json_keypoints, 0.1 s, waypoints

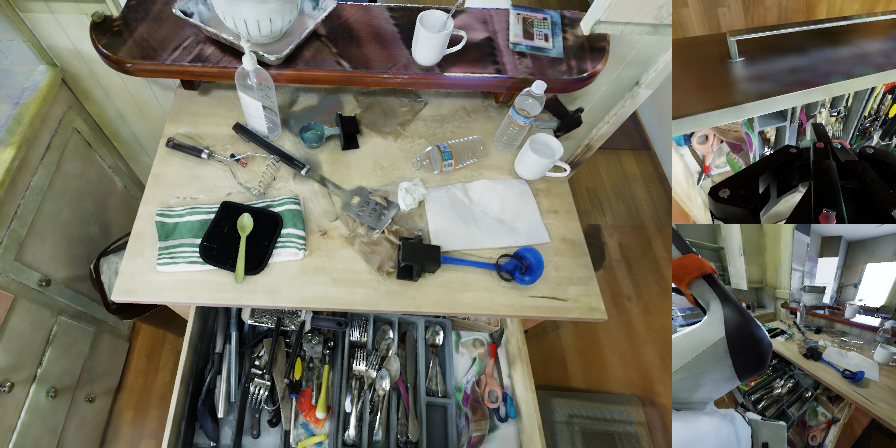R 219 -371 27, 37 34 -87, -4 94 35, 0. Camera 309 -111 802, 46 3 -89, 9 -100 1
{"arm": {"points": [174.9, -411.2, 130.8, 219.7, -380.2, 23.3, 218.9, -361.5, 30.3]}}

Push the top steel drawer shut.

{"arm": {"points": [110.6, -422.4, 106.1, 153.7, -388.7, -1.1, 152.7, -370.1, 6.2]}}
